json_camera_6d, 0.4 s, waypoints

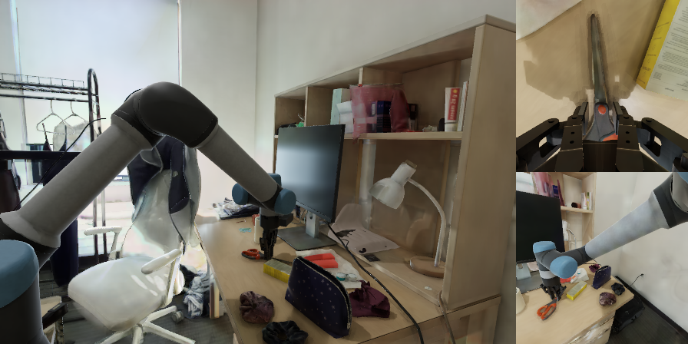R 40 308 950, -3 99 12, -41 10 -91, 28. Camera 451, 2 -99 -13
{"arm": {"position": [0.040, 0.308, 0.950], "rotation": [0.912, 0.075, -0.404, -0.410, 0.099, -0.907], "gripper": 0.028}}

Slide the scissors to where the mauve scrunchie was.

{"arm": {"position": [0.041, 0.308, 0.950], "rotation": [0.912, 0.073, -0.404, -0.410, 0.102, -0.906], "gripper": 0.042}}
